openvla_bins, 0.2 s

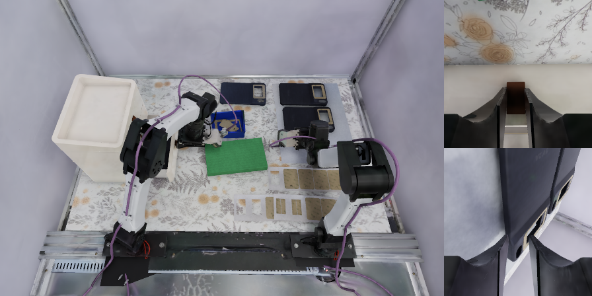R 352 -69 1092, -1 -42 91, -2 -90 -43, 26. L -155 -15 1054, -20 49 85, -2 86 -51, 20. Camera 951, -1 -51 -86

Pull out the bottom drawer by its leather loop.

128 132 120 128 129 127 77 143 128 127 129 132 125 0
